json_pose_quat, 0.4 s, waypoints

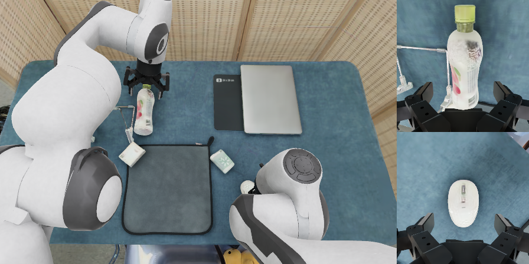R 359 -201 84, 0 0 -100, -62 78 0, 85. L 666 177 104, -34 22 -91, 4 -97 -25, 85. Camera 249 -10 845, 36 0 -93, 4 -100 2
{"right": {"position": [0.359, -0.201, 0.084], "rotation": [0.002, 0.328, -0.945, -0.002], "gripper": 0.085}, "left": {"position": [0.666, 0.177, 0.104], "rotation": [0.119, -0.977, -0.042, 0.170], "gripper": 0.085}}

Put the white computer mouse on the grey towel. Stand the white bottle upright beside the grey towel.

{"right": {"position": [0.360, -0.203, 0.014], "rotation": [0.001, 0.329, -0.944, -0.002]}, "left": {"position": [0.638, 0.190, 0.031], "rotation": [0.126, -0.976, -0.046, 0.174]}}
